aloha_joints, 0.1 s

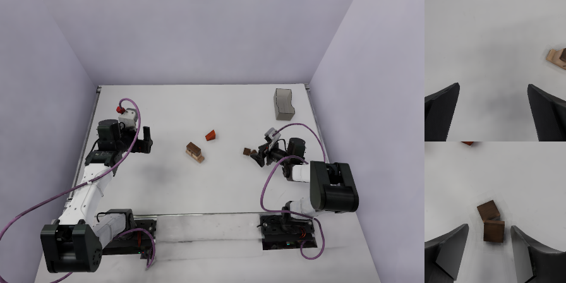R joints -6 84 17 35 -47 -22, 305 -221 57, 65 67 -36, 71 -71 -4, 55. L joints -1 59 41 -18 13 4, 310 263 168, 78 -25 -57, -25 -96 8, 91. Camera -166 18 952, 51 -4 -86, -4 -100 3
[-0.024, 1.037, 0.720, -0.310, 0.234, 0.063, 1.00, -0.098, 1.462, 0.291, 0.618, -0.818, -0.384, 0.61]

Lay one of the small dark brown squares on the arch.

[-0.024, 1.037, 0.720, -0.310, 0.234, 0.063, 1.00, -0.073, 1.531, 0.245, 0.766, -0.723, -0.346, 0.62]
